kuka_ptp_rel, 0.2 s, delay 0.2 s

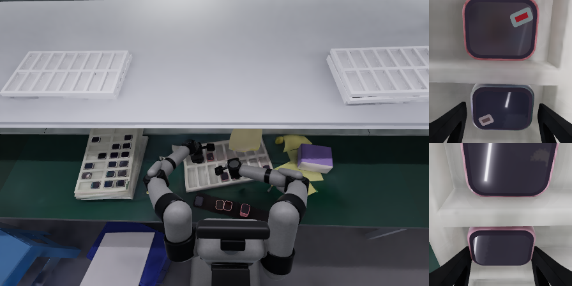R joints -46 23 -77 -94 -31 56 -71, 415 -59 34, 1 -15 -99, 98 18 -1, 49. L joints -48 27 -60 -66 -3 31 -56, 518 158 27, 2 -16 -99, -98 -17 1, 59. Camera -109 26 1220, 52 3 -85, 2 -100 -3

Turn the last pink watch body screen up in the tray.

R: PTP_REL {A1 -0.24, A2 -0.11, A3 -0.03, A4 0.26, A5 0.26, A6 -0.11, A7 -0.79}
R: GRIP(64.5)
L: PTP_REL {A1 -0.02, A2 -0.05, A3 -0.01, A4 -0.04, A5 0.01, A6 0.08, A7 0.01}
L: GRIP(60.0)
